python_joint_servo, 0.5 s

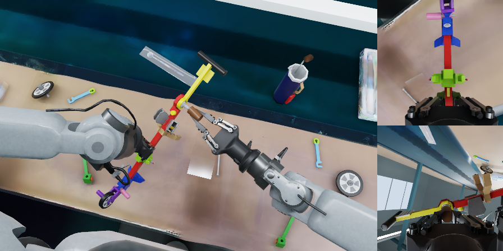R joints 8 23 -85 120 -138 -23 -14, 408 19 257, 50 86 -9, -85 46 -25, 22. L joints -38 -30 89 -136 47 -33 51, 312 123 170, 18 -20 -96, 50 86 -9, 14. Camera 136 -28 1060, 28 7 -96, 24 -97 0
right.servo_j([0.139, 0.407, -1.487, 2.090, -2.415, -0.399, -0.245])
right.gripper.move(0.022)
left.servo_j([-0.671, -0.522, 1.559, -2.369, 0.820, -0.582, 0.893])
left.gripper.move(0.014)

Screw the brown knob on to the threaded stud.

right.servo_j([0.137, 0.446, -1.477, 2.079, -2.403, -0.380, -0.264])
right.gripper.move(0.011)
left.gripper.move(0.000)
